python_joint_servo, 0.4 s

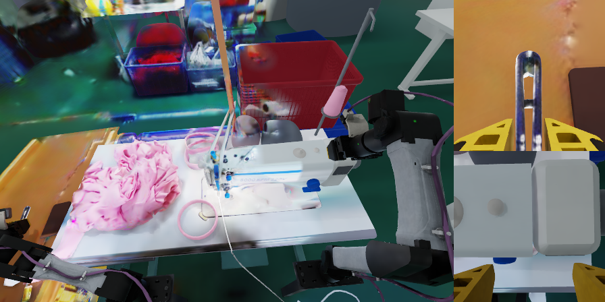R joints -13 77 98 -84 -6 -12, 272 -357 399, 46 0 -89, 0 -100 0, 55. L joints 74 170 148 -41 51 54, 293 862 64, 82 6 -56, 10 -99 4, 18. Camera -91 11 907, 62 -3 -78, -8 -100 -3
right.servo_j([-0.228, 1.352, 1.708, -1.467, -0.102, -0.208])
right.gripper.move(0.055)
left.servo_j([1.290, 2.966, 2.587, -0.714, 0.886, 0.936])
left.gripper.move(0.018)

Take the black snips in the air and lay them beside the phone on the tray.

left.servo_j([1.303, 3.087, 2.706, -0.696, 0.845, 0.924])
left.gripper.move(0.000)
